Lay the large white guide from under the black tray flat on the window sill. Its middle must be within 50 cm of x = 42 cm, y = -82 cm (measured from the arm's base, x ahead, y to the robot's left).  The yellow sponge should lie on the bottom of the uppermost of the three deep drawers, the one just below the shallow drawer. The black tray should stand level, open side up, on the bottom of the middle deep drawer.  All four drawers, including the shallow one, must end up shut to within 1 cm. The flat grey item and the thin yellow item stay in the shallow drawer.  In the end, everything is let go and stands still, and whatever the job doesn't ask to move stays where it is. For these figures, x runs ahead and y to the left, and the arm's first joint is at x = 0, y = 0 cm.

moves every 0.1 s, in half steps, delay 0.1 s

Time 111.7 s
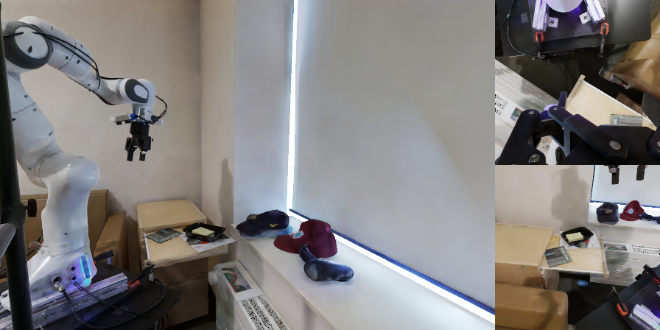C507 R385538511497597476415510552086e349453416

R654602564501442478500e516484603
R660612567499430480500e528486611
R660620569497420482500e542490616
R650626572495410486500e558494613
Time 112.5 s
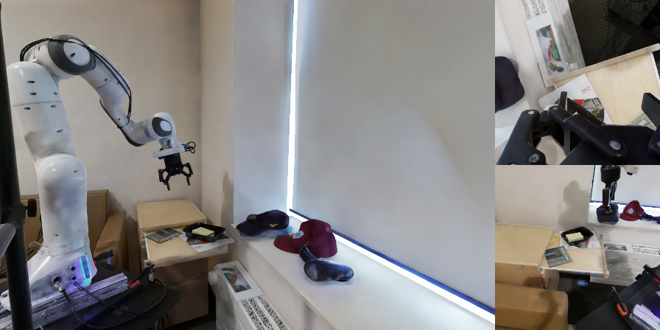C507 R424571529526596487405524482086e361451443

R538616576508392506500e603522560
R516602575514396505500e603524546
R498586572518402505500e602526532
R484566571524410505500e599528517
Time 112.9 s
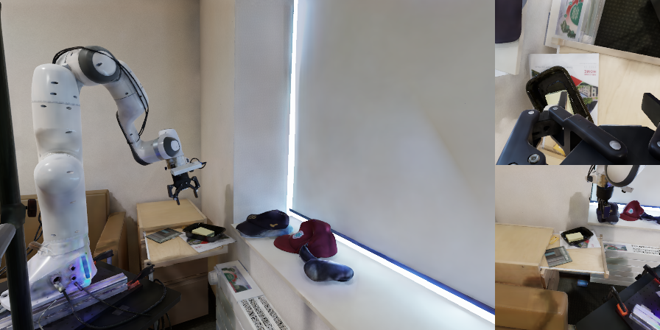C507 R430590541525597507429523433086e377454452

R474548566526420507500e593526507
R471530558524434507500e578524502
R473516548522448505500e562520497
R482504535518464501500e542514496
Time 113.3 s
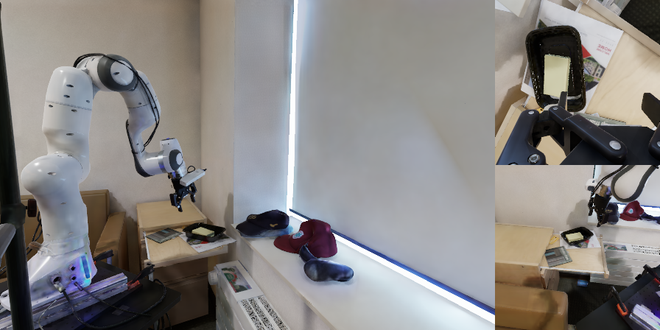C507 R426596548517596523453529417086e387457454

R489498523512478499500e524508495
R495496512508488498500
R498494508506492498500
R500492506504494498500
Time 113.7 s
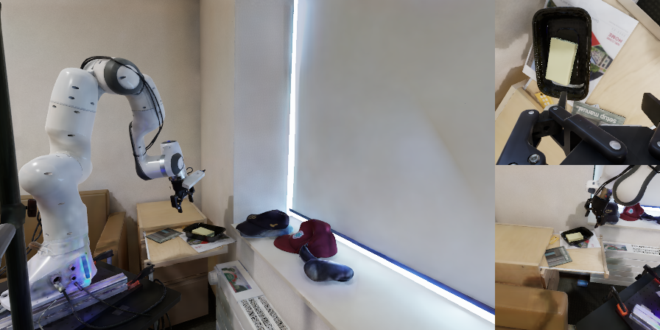C507 R424598551513595529461532414086e391459454

R502492504
R502492504
R504494502
R504496500
